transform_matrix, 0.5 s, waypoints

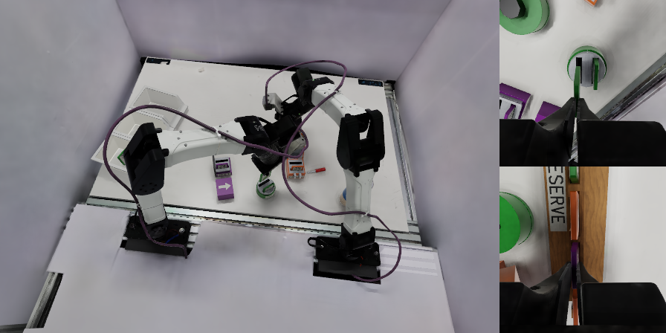R 410 -75 68, -2 52 -85, 100 3 0, 5. L 196 -25 136, 25 -28 -93, -77 -64 -1, 5. Camera -198 5 891, 47 3 -88, 11 -99 2
right matrix: -0.025 1.000 -0.019 0.410 0.852 0.031 0.523 -0.075 0.524 -0.003 -0.852 0.068; gripper: 0.005
left matrix: 0.592 -0.767 0.249 0.196 -0.712 -0.642 -0.284 -0.025 0.377 -0.009 -0.926 0.136; gripper: 0.005

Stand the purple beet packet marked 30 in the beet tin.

right matrix: -0.018 0.999 -0.028 0.406 0.854 0.030 0.519 -0.071 0.520 -0.015 -0.854 0.151; gripper: 0.000
left matrix: 0.830 -0.474 0.293 0.298 -0.450 -0.881 -0.150 0.137 0.329 -0.008 -0.944 0.171; gripper: 0.000
